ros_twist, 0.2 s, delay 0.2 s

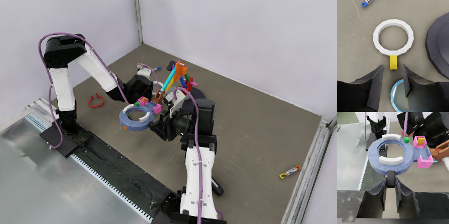R 117 -77 209, -6 98 -19, 99 3 -14, 16. L 354 175 40, 86 28 -43, 30 -95 -1, 39. Camera -230 -399 776, 54 42 -73, 60 -80 -1

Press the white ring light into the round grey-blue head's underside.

right_twist: {linear: {x: 0.000, y: 0.000, z: 0.000}, angular: {x: 0.00, y: 0.00, z: 0.00}}
right_gripper: {position: 0.000}
left_twist: {linear: {x: 0.007, y: 0.003, z: -0.020}, angular: {x: 0.00, y: 0.00, z: 0.00}}
left_gripper: {position: 0.039}
